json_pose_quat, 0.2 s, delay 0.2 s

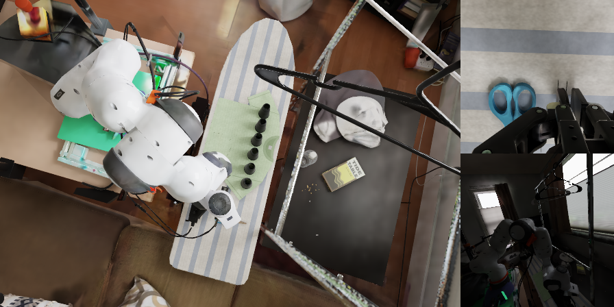R 405 -218 151, -1 0 -100, -7 100 0, 7. Camera 435 -202 1425, -5 15 -99, 95 30 0
{"arm": {"position": [0.405, -0.218, 0.151], "rotation": [0.004, 0.033, -0.999, 0.001], "gripper": 0.007}}

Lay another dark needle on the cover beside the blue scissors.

{"arm": {"position": [0.375, -0.166, 0.194], "rotation": [0.004, 0.038, -0.999, 0.001], "gripper": 0.008}}
